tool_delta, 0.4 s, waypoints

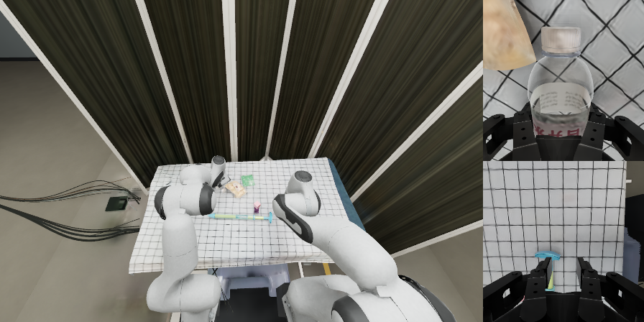R 245 921 416, -1 100 0, -2 0 -100, 31. L -168 1115 715, -13 98 15, -78 -1 -62, 49. Camera 1141, 0 77 64, 100 0 0

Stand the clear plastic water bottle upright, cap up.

R500500500500500500501 L496523442501523490460
